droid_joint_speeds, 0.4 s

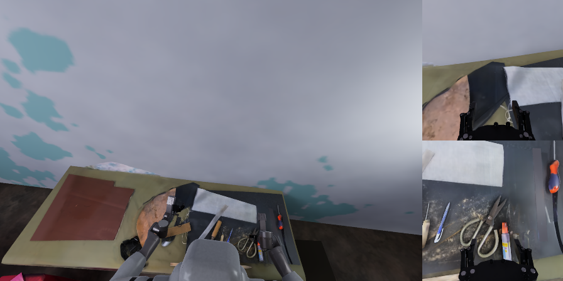R joints -12 41 -14 -109 78 54 -48, 343 -307 155, 34 -3 -94, -10 -100 0, 69. L joints -6 37 32 -89 -41 15 12, 532 240 205, 84 -19 -50, -23 -97 0, 68. Camera -61 2 1454, 70 1 -71, 3 -100 1

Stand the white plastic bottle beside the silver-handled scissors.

[0.02, 0.04, -0.04, 0.00, 0.04, -0.03, -0.02, 0.00, 0.00, 0.00, 0.00, 0.00, 0.00, 0.00, 0.00, 0.02]
